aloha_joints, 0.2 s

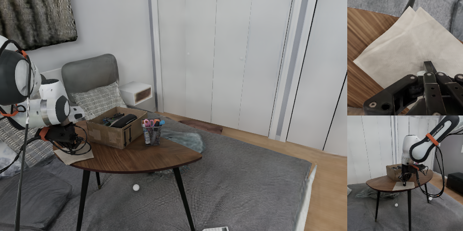R joints 17 16 14 -120 -9 144 23, 538 314 15, 17 6 -98, -26 96 1, 0. Camera -92 -462 584, 83 38 -40, 41 -91 -1
[0.289, 0.284, 0.248, -2.098, -0.153, 2.517, 0.393, 0.00]

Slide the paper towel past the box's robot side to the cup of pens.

[0.256, 0.276, 0.262, -2.104, -0.109, 2.494, 0.324, 0.00]
